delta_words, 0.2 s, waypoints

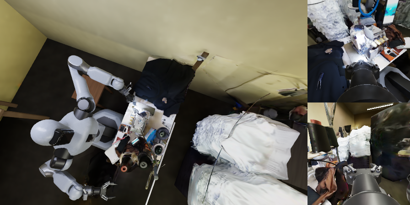R -304 1307 -470, 95 29 -9, -10 2 -100, 90. L -177 1425 239, 42 75 -51, -77 0 -63, 0. Camera 1549, 0 98 18, 100 0 0

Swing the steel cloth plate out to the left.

L left 3 down 6 near 6 tipaway 0
